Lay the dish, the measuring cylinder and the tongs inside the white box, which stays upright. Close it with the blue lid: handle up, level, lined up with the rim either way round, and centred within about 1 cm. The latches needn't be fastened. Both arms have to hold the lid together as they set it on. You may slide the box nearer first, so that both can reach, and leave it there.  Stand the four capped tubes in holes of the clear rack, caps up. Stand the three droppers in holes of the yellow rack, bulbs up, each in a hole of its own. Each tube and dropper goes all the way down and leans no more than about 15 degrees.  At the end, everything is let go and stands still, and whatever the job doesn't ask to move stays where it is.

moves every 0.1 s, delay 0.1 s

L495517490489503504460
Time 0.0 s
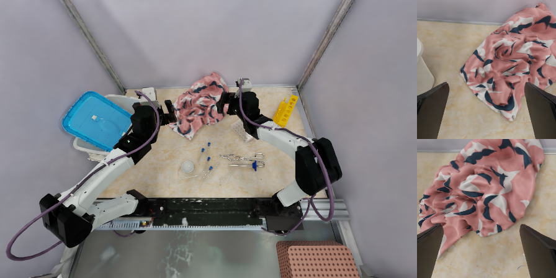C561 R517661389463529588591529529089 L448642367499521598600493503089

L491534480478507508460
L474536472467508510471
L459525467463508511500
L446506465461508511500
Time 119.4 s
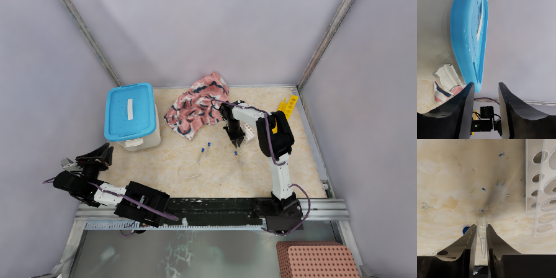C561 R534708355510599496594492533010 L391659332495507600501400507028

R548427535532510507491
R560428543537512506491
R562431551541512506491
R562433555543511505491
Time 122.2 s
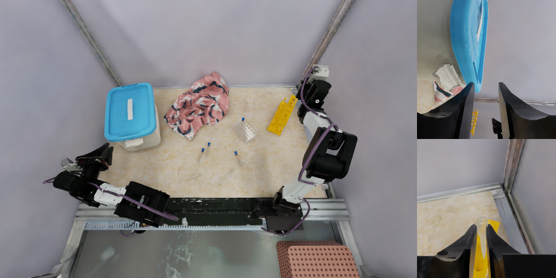C561 R611656409523517596597499477010 L391659332495507600501400507028

R502480506507499499491
R503488503505500499491
R502497501
R502502499
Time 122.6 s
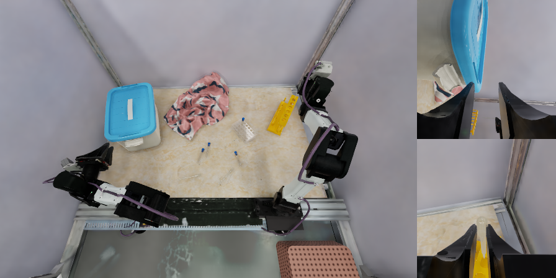C561 R611650411522509597598500478010 L391659332495507600501400507028

R501505499
R501506498
R500506498
R500505499
R500505499
R500505499
R500505499
R500505499
R500510498
R500515496
R500524495501500501491
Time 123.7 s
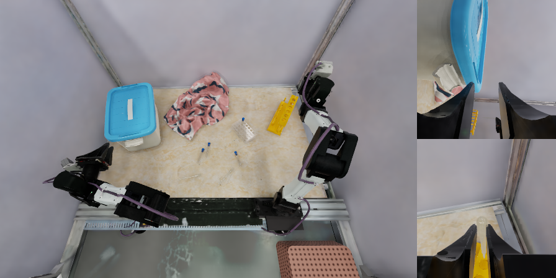C561 R612650411522508597598500478010 L391659332495507600501400507028

R501529495503500501491
R502529497504500501491
R502524500505500500491
R501524502505499500491
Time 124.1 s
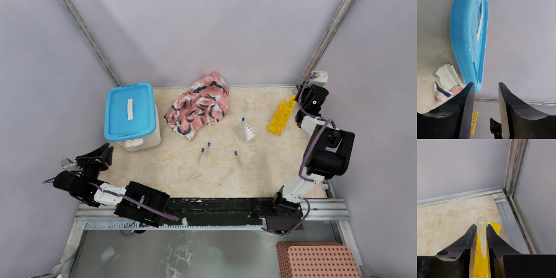C561 R612661409522510597597501477010 L391659332495507600501400507028

R500530503504499500491
R499530503504499499491
R499527503505499499491
R499518503506499499491
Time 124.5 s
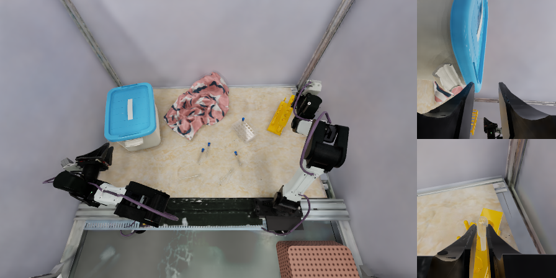C561 R612675409522512597597502477010 L391659332495507600501400507028

R499511503506499498491
R499502503506499498491
R499501502504499499491
R499499501503499499491
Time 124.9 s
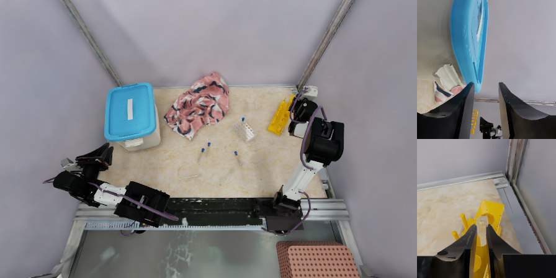C561 R613681410523509597597502477010 L391659332495507600501400507028

R498497501503499499491
R498497500
R498497500
R498498500
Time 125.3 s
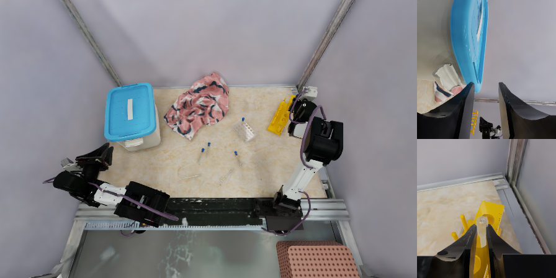C561 R613681410523508597597502477010 L391659332495507600501400507028

R498498500
R498498500
hold
hold
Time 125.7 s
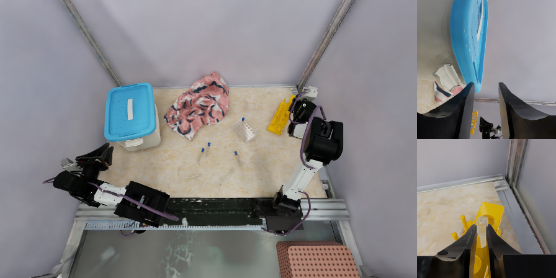C561 R612680410522507597597501477010 L391659332495507600501400507028

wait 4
R500499500
R500497500
R499495501
R498492502
R498494502
R498495503
R500497503
R500499503
R500500503
R500500503
R500500503
R500499503
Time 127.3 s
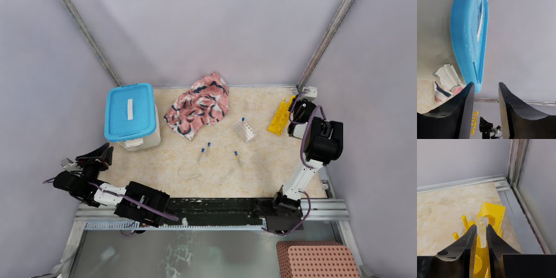C561 R612680410522506597598501478010 L391659332495507600501400507028

R500498503
R500498503
R499498503
R499498503
R500497502
R501498501
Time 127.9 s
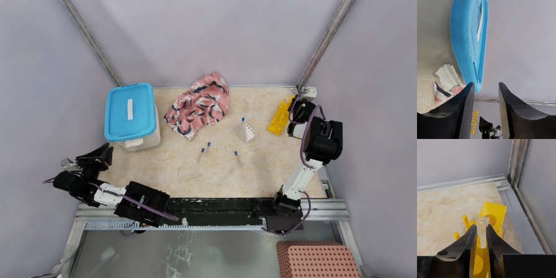C561 R612681411521506597598501478010 L391659332495507600501400507028

hold
hold
hold
R501500500500500501521
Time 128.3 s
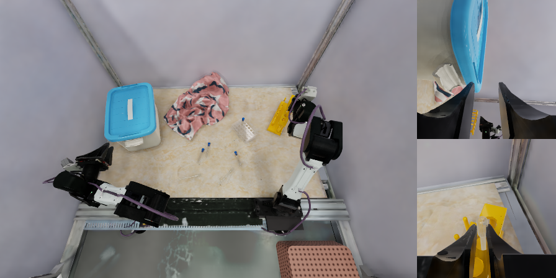C561 R612680411522506597598501478010 L391659332495507600501400507028

R500500500500500501521
R500500500500500500519
hold
hold
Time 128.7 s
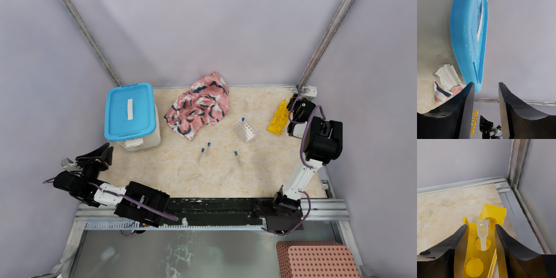C561 R612680411522506597598502478030 L391659332495507600501400507028

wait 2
R500500495
R499499491
R495500481498500501500
R492501470496500501500
R480504461489498501500
R469501459484496500500
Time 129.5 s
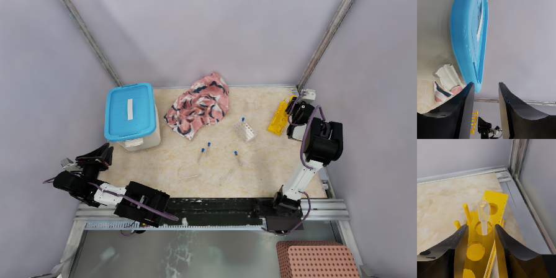C561 R610684406522511597598502478030 L391659332495507600501400507028

R453500453478493498500
R438506445471490495500
R433515436465488494500
R434521432462487493500
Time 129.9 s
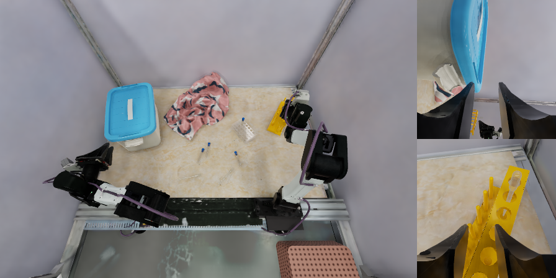C561 R595680395514527595599498486030 L391659332495507600501400507028

R442528429458488493500
R447534427455488492500
R452533429452489492500
R455527431452490492500
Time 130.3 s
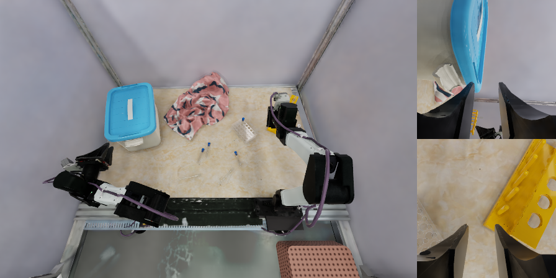C561 R574683379503557582600491503030 L391659332495507600501400507028

R456524432451491492500
R457528431449492492500
R456535432446493492500
R456535433446494492500
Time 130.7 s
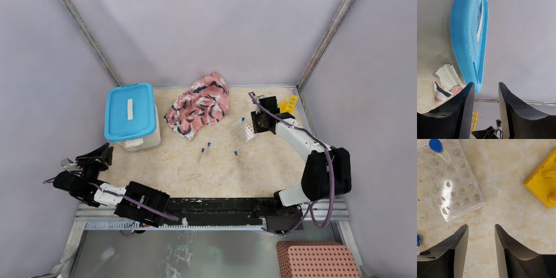C561 R557687366497584554597490521030 L391659332495507600501400507028

R456530440451495493500
R456525447456496494500
R463519451461497495500
R470515453465498496500
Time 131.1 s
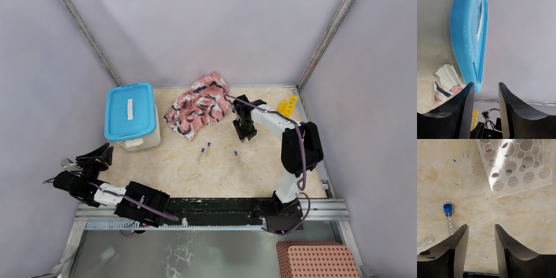C561 R540696355502599514594494533030 L391659332495507600501400507028

R482508458472500496500
R491503462477501497500
R498498471484501498500
R501496477488501499500
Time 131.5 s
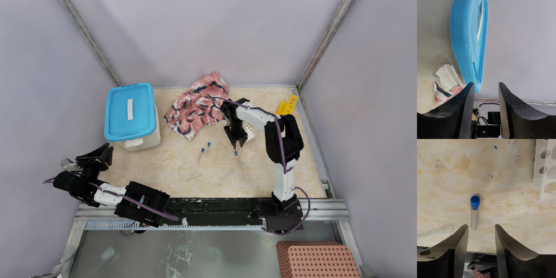C561 R533701349505600493594498535030 L391659332495507600501400507028

R502496481491501499500
R502497484492501499500
R501497486493501499500
R501498486493500499500
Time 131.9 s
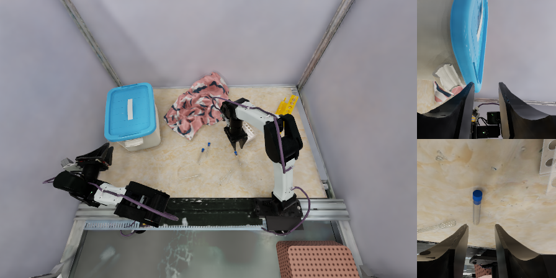C561 R533700347505599490594499535030 L391659332495507600501400507028

R501498488494500500500
R501499491496500500500
R501500494
R501501497
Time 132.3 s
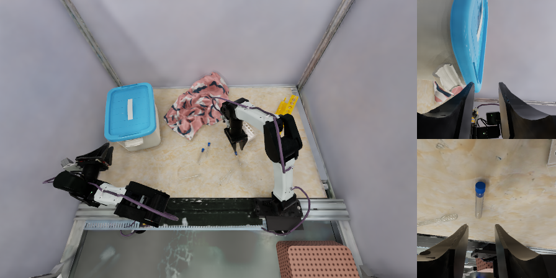C561 R533700344505599485594500535030 L391659332495507600501400507028

R501501498
hold
hold
hold
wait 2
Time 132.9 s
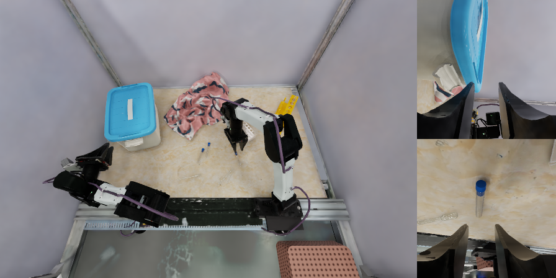C561 R533700344505599484594501534030 L391659332495507600501400507028

hold
R499499502
R499499502
R498505502
R498510502
R498522500
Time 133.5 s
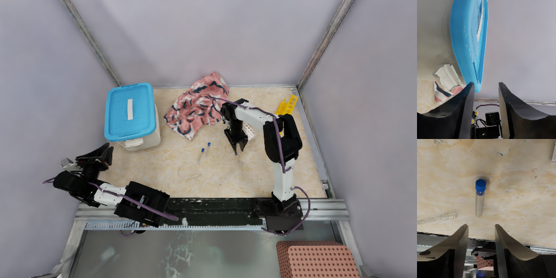C561 R533700343506598483594500535030 L391659332495507600501400507028

R497532499501499500500
R498534499
R498532501
R498524504
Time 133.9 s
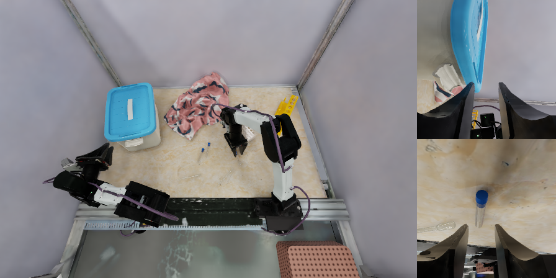C561 R534707341506598482594500535030 L391659332495507600501400507028

R498518505
R498513505
R499511503
R499509502
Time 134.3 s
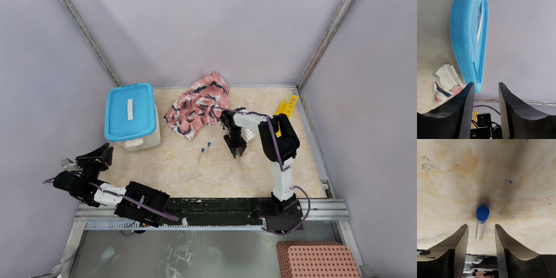C561 R533711341506599484594500535030 L391659332495507600501400507028

R500508502
R500507501
R500507501
R500506501
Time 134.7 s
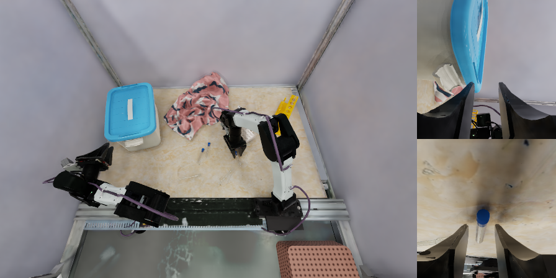C561 R533712341505599484594501535030 L391659332495507600501400507028

R500504501
hold
hold
hold
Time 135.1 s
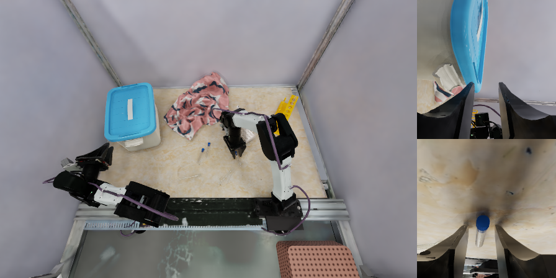C561 R533713341506598484594500535030 L391659332495507600501400507028

R500499501500500500470
R500499501500500500470
R500499501500500500481
R500499501500500500490
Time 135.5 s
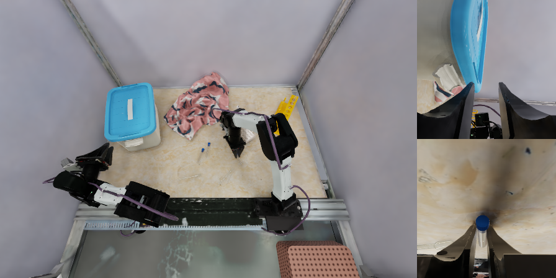C561 R533713341506598484594500535011 L391659332495507600501400507028

R500499501500500500490
R500499501500500500490
R500495501
R500491501
R496481508504500502490
R493472515508500505490
R497463527521501510490
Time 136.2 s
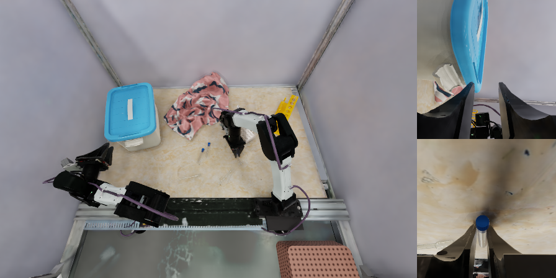C561 R532713342505599485594500535011 L391659332495507600501400507028

R503455536534501514490
R511446544546502518490
R515444552553502520490
R519444558557503519490
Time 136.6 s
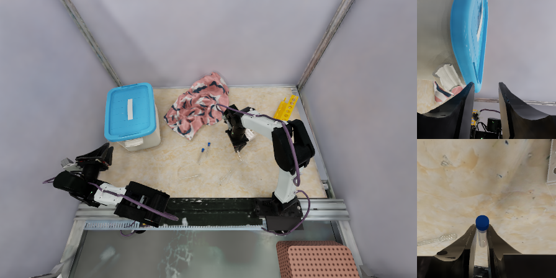C561 R533702347493599509594503534011 L391659332495507600501400507028

R519445560559503518490
R520442558560503517490
R520435558562503517490
R521429556562502516490
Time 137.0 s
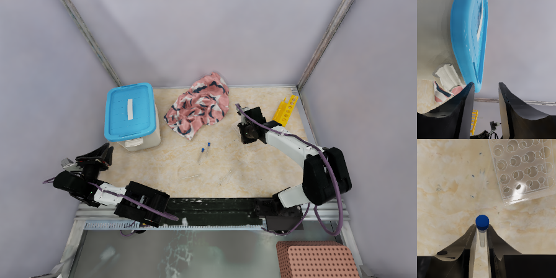C561 R541692356479582554595504531011 L391659332495507600501400507028

R520425553562502515490
R519431545556501513490
R517437538552500512490
R514452531541499509490
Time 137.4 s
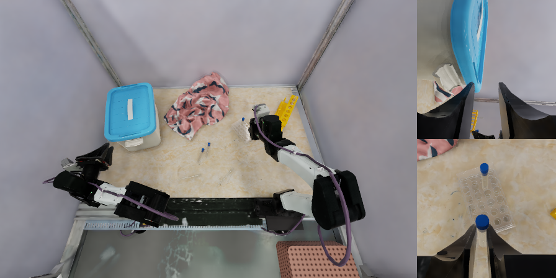C561 R549682367475547584596502527011 L391659332495507600501400507028

R511465527532499506490
R502474529524498504490
R496483531518498502490
R494487528515498501490
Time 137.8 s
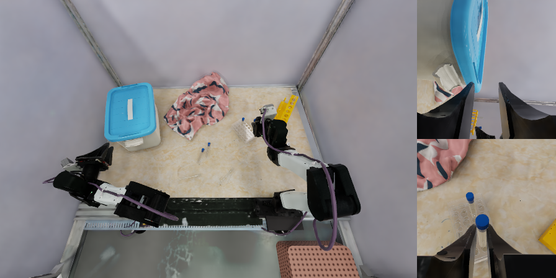C561 R552681373474528592597503526011 L391659332495507600501400507028

R495487524514499501490
R497479521515499501490
R498474518515499501490
R499470515515499501490
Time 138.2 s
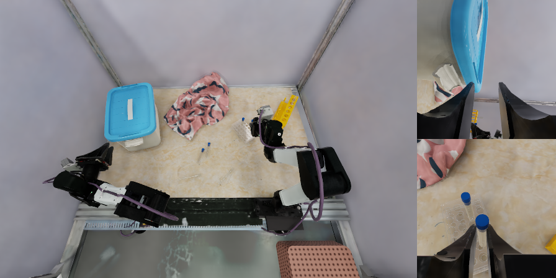C561 R552687377474528592596503526011 L391659332495507600501400507028

R499470513514499501490
R500471512513499501490
R500473510511499500490
R500475509511499500490
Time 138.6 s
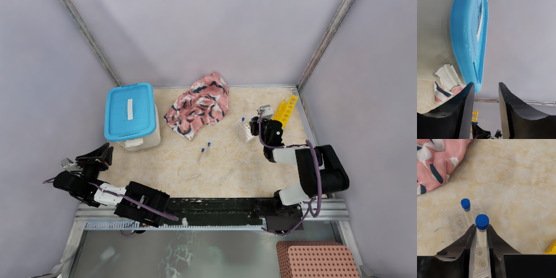C561 R551686378474525593596502526011 L391659332495507600501400507028

R500475509510499500490
R500476509510499500490
R499480507508499500490
R499486504506500500490
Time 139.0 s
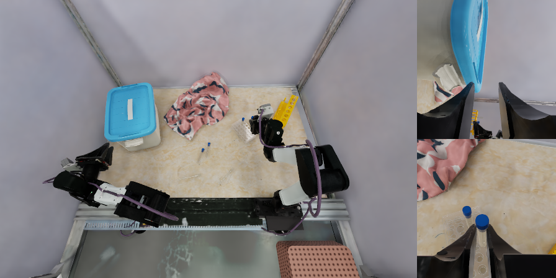C561 R551683380473520594596501528011 L391659332495507600501400507028

R500492502503500500490
R501496500
hold
hold
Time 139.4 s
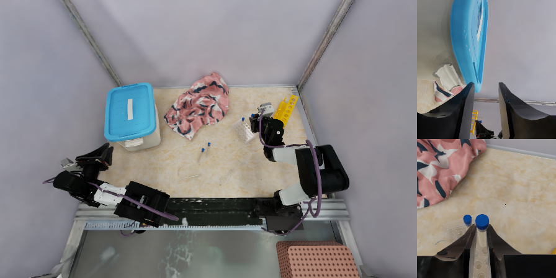C561 R551680381472516595596500528011 L391659332495507600501400507028

hold
R501502500
R502505500
R502513501499500501490
R503520501
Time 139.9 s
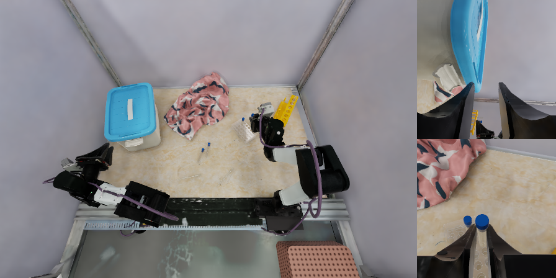C561 R551679381472515595596500528011 L391659332495507600501400507028

R503525501
R502528499496500501490
R501524496496500501490
R501522495497500501490
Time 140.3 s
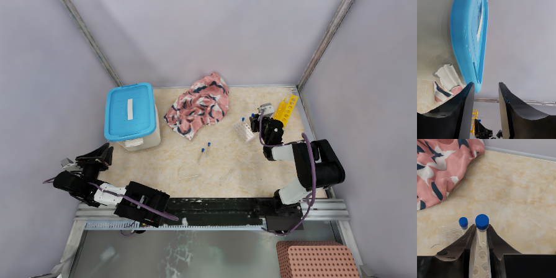C561 R551682383472514595596500528011 L391659332495507600501400507028

R501521494496500501490
R501523493495500500490
R501521492495500500490
R501520492495501500490
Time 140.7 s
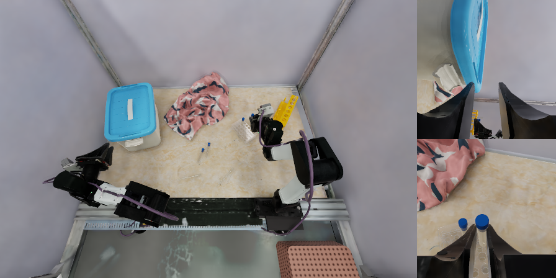C561 R551682383472512595596499528011 L391659332495507600501400507028

R501521492494501500490
R501522492494501500490
R502520494494501500490
R501513496496501500490
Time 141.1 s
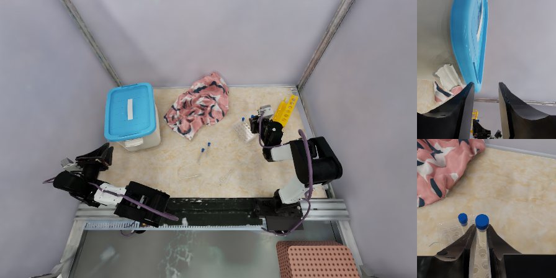C561 R551685382472515595596500528011 L391659332495507600501400507028

R501504499
hold
hold
hold
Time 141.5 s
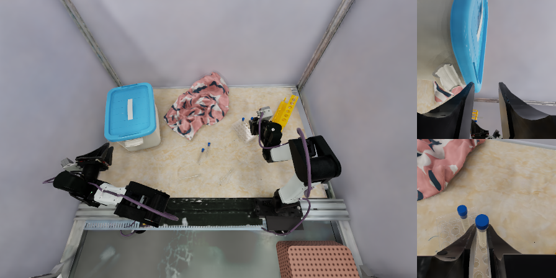C561 R551687381472517595596500528011 L391659332495507600501400507028

R501501500
R501503500
R501506500
R500508500
R500509500
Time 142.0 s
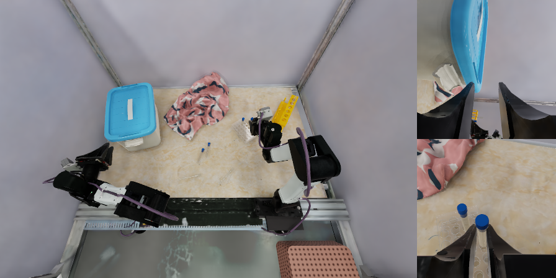C561 R551689381472518594596501528011 L391659332495507600501400507028

R500511501
R500512502
R500512502
R501509502
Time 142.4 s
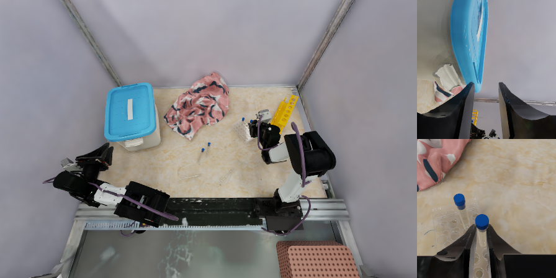C561 R552694381473520594596501528011 L391659332495507600501400507028

R501502503503500501490
R500498503503500501490
R499497502
R499497502
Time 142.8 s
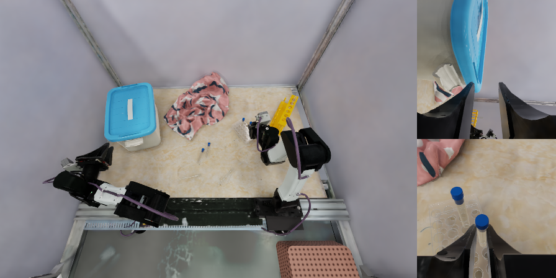C561 R552697381473519594596501528011 L391659332495507600501400507028

R499498502
hold
hold
R499498501
hold
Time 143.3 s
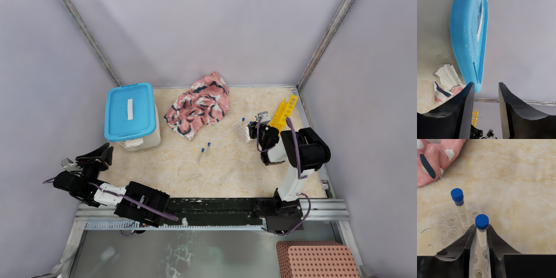C561 R551696381473518594596501528011 L391659332495507600501400507028

hold
hold
hold
hold
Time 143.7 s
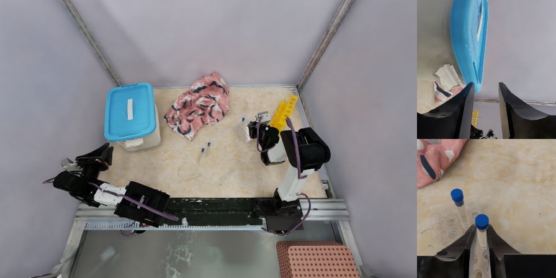C561 R551696381473518594596501528011 L391659332495507600501400507028

hold
R500500501500500500515
R500500501501500500515
R500500501500500500514
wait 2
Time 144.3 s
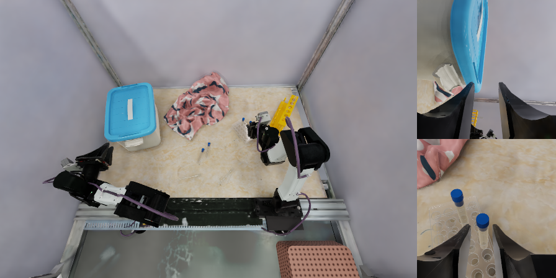C561 R551696381473518595596501528025 L391659332495507600501400507028

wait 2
R502498496
R503496491
R508509475492502500500
R512522459483504500500
R500523453475507504500
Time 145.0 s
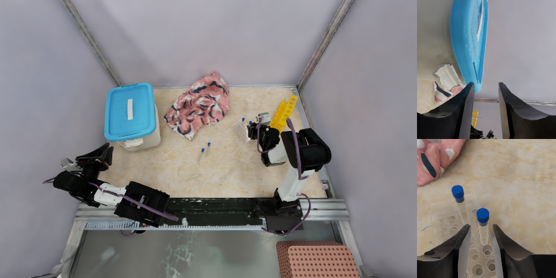C561 R552697378473520594596502527025 L391659332495507600501400507028

R486520455470510507500
R473514460467512509500
R464515460463512510500
R469517466459516508500
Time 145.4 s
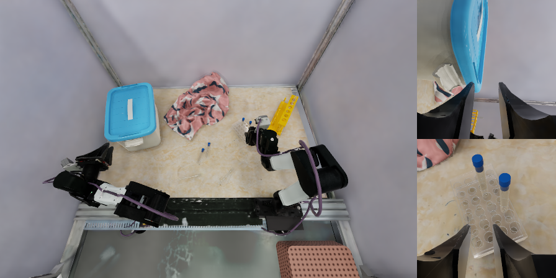C561 R546696368474536590597515522025 L391659332495507600501400507028

R474518469457519506500
R476519469454521503500
R477518467453522500500
R475520468451522498500
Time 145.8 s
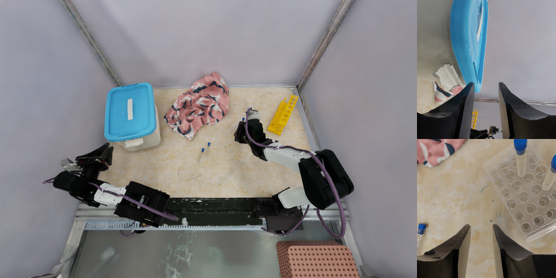C561 R532693365478561576595530503025 L391659332495507600501400507028

R475522466449521496500
R475521464449520495500
R474518463449520495500
R471515463451518497500
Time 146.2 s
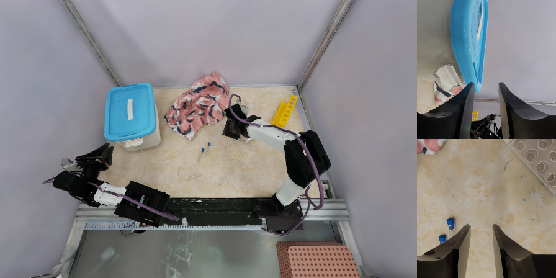C561 R519694365487586550593528475025 L391659332495507600501400507028

R468513464452516498500
R467512467457515499500
R466509470460515501500
R473508468465513500500
